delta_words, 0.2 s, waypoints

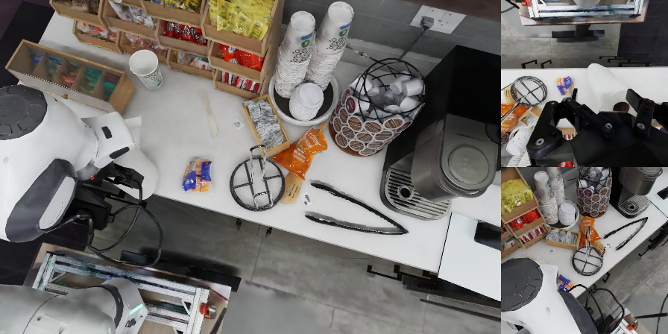R -287 660 164, -9 100 3, -96 -9 27, 88. Camera 1177, 0 96 27, 100 0 0

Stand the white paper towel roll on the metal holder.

R left 2 away 1 cw 3 tipright 1
